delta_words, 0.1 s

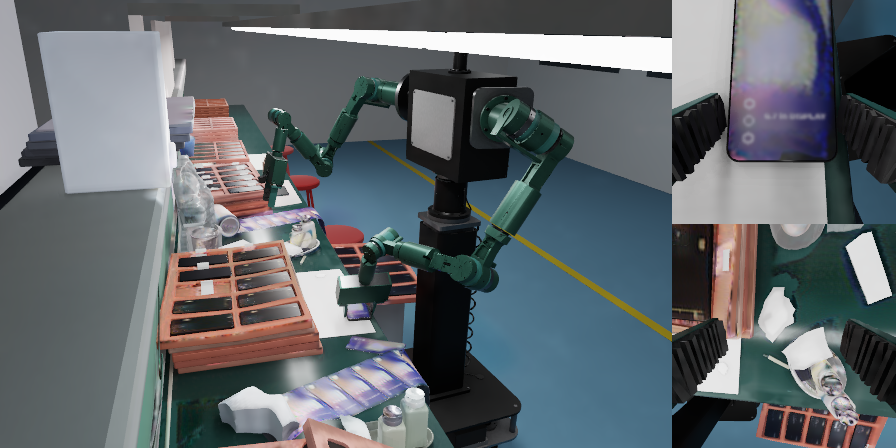R -243 595 1884, -20 97 -10, -32 3 95, 80. L 68 818 1470, -8 87 49, 99 0 17, 76. Camera 841, 0 34 94, 100 0 0

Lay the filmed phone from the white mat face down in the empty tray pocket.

R right 0 L right 0 tipaway 0 close 16
